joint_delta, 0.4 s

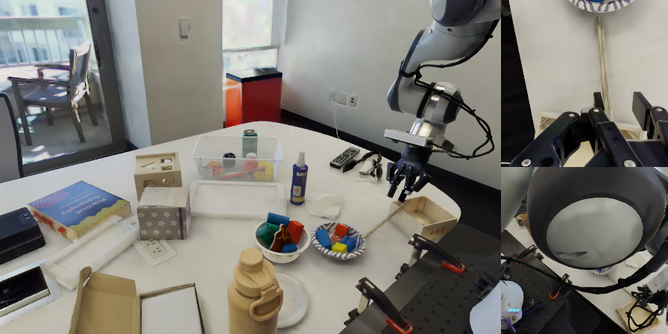R joints -32 50 -21 -101 38 116 28, 372 -357 109, -3 52 -85, 96 -23 -17, 34. Camera 40 528 644, 66 -59 -48, -66 -75 3

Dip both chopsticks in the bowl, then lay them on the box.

R504536534467529574484494
